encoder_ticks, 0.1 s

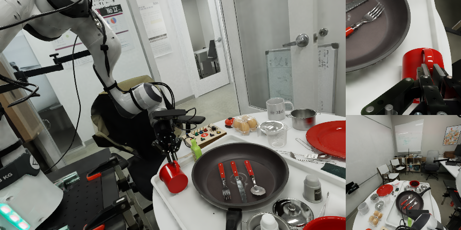R joints 46 57 -13 -109 -21 121 -46, 393 117 109, -22 -74 -64, -94 -1 34, 12. Camera 240 -477 510, 31 89 -35, 87 -41 -28
2571,2694,1901,808,1804,3424,1525,12

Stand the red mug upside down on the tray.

2571,2694,1901,808,1806,3424,1525,26
